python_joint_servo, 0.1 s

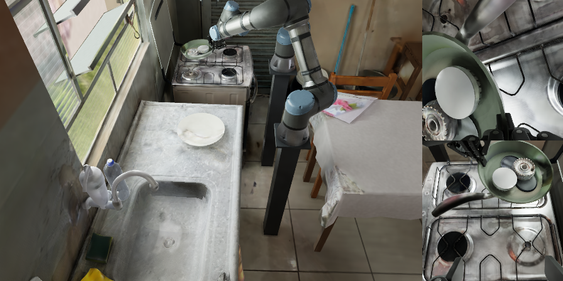R joints -122 -112 -79 -97 115 -127, 469 -618 223, 0 51 -86, 100 0 0, 87. L joints -140 -128 -85 -39 102 57, 429 -341 72, 36 -10 -93, -89 25 -37, 6. Camera 288 1430 1109, 6 -69 -72, -100 -8 -2
right.servo_j([-2.133, -1.959, -1.371, -1.693, 2.012, -2.209])
right.gripper.move(0.087)
left.servo_j([-2.447, -2.225, -1.485, -0.682, 1.786, 0.992])
left.gripper.move(0.006)

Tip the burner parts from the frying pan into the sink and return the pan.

left.servo_j([-2.337, -2.059, -1.743, -0.540, 1.700, 1.247])
left.gripper.move(0.000)
